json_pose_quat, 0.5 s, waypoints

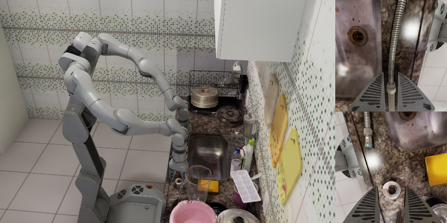R 531 -232 45, 0 0 -100, 97 -25 0, 69. L 531 148 26, 1 26 -96, -100 -7 -3, 33. Camera 614 -1548 1431, -9 82 -56, 99 11 0
{"right": {"position": [0.531, -0.232, 0.045], "rotation": [0.001, 0.792, 0.611, -0.002], "gripper": 0.069}, "left": {"position": [0.531, 0.148, 0.026], "rotation": [0.102, -0.725, 0.676, 0.086], "gripper": 0.033}}

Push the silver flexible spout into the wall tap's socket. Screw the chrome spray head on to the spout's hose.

{"right": {"position": [0.532, -0.230, 0.039], "rotation": [0.000, 0.792, 0.611, -0.001], "gripper": 0.070}, "left": {"position": [0.530, 0.148, 0.022]}}
